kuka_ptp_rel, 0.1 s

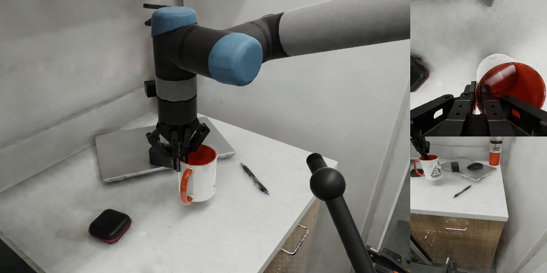R joints -182 -76 95 -110 -90 29, 579 118 134, 0 0 -100, -51 -86 0, 5. Camera 165 543 549, 54 -67 -51, -78 -63 0

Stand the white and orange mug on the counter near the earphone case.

PTP_REL {A1 2.51, A2 0.24, A3 0.13, A4 -0.18, A5 -0.13, A6 1.85}
GRIP(0.0)
